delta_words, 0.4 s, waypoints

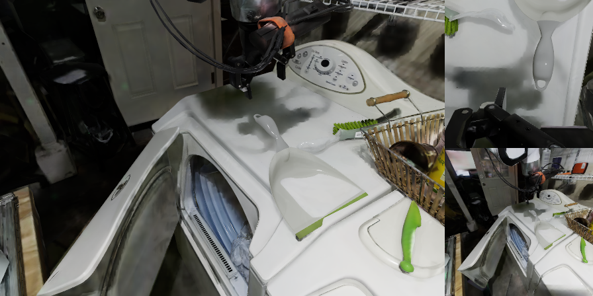R 87 261 557, 18 96 20, -84 26 -48, 84. Camera 450, -2 61 80, 100 3 0

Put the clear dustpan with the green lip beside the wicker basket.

R right 6 down 3 away 2 cw 1 open 1
